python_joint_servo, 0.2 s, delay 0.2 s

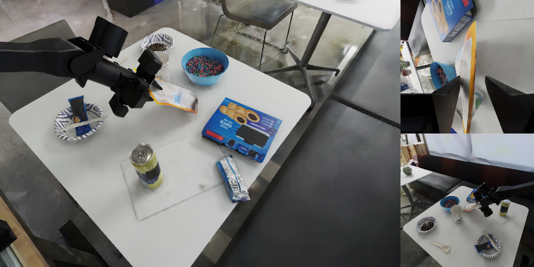R joints 3 109 77 -20 14 107, 496 -20 127, 62 -22 -75, -71 25 -66, 38. Camera 234 -407 566, 44 37 -82, 64 -77 0
arm.servo_j([0.045, 1.895, 1.352, -0.341, 0.249, 1.862])
arm.gripper.move(0.038)

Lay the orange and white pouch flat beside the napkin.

arm.servo_j([0.078, 1.877, 1.246, -0.456, 0.205, 1.937])
arm.gripper.move(0.043)
